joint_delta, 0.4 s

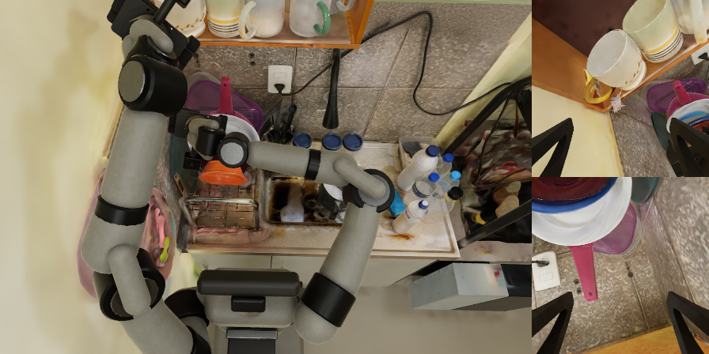R joints -101 25 -57 -113 -32 2 -77, 425 159 533, 77 19 -62, -1 96 28, 89. L joints -154 29 -92 -48 70 62 -44, 403 168 822, 89 7 -45, -25 -76 -60, 89. Camera -105 -28 1190, 48 1 -88, 3 -100 1

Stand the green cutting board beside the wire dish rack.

done
